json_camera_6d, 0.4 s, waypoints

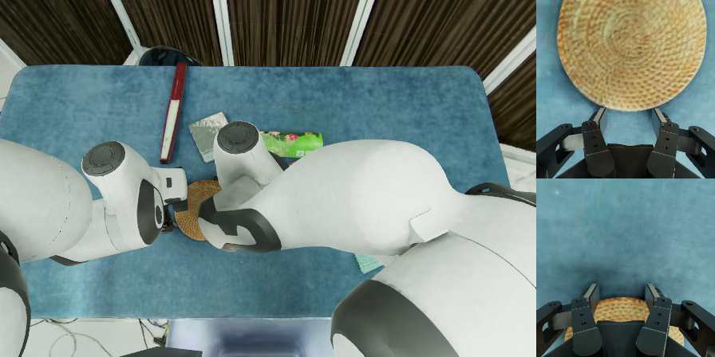R -71 58 855, -7 39 92, 18 91 -37, 52. L -243 86 839, 5 36 93, 17 92 -37, 52. Camera 829, 1 -38 -92
{"right": {"position": [-0.071, 0.058, 0.855], "rotation": [0.982, -0.138, 0.128, 0.176, 0.912, -0.370], "gripper": 0.052}, "left": {"position": [-0.243, 0.086, 0.839], "rotation": [0.985, -0.175, 0.012, 0.167, 0.916, -0.365], "gripper": 0.052}}

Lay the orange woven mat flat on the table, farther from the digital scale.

{"right": {"position": [-0.083, 0.054, 0.838], "rotation": [0.982, -0.136, 0.128, 0.175, 0.910, -0.376], "gripper": 0.052}, "left": {"position": [-0.227, 0.079, 0.826], "rotation": [0.982, -0.188, 0.018, 0.181, 0.911, -0.370], "gripper": 0.052}}
